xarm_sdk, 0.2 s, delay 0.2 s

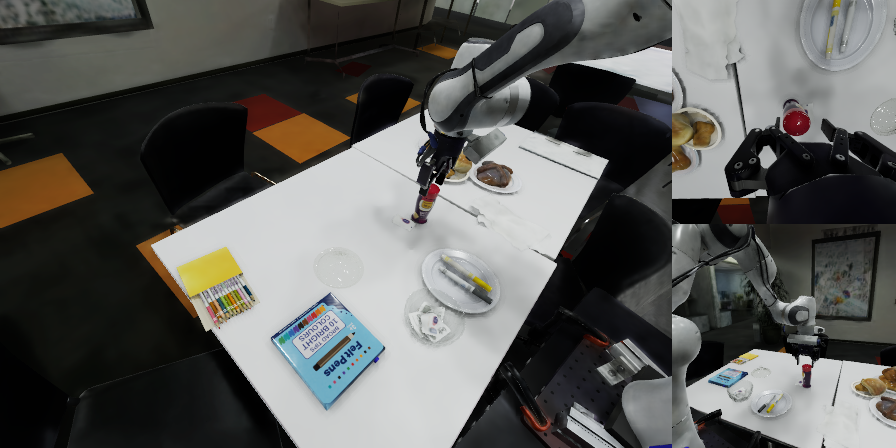R 592 -79 125, -2 1 -100, -13 99 1, 75. Camera 248 528 607, 54 -46 -71, -58 -81 8
arm.set_servo_cartesian([591.8, -78.7, 124.6, 179.2, -1.2, -172.6])
arm.set_gripper_position(724)

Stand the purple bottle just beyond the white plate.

arm.set_servo_cartesian([598.3, -84.1, 77.0, 179.9, -0.4, -172.3])
arm.set_gripper_position(722)
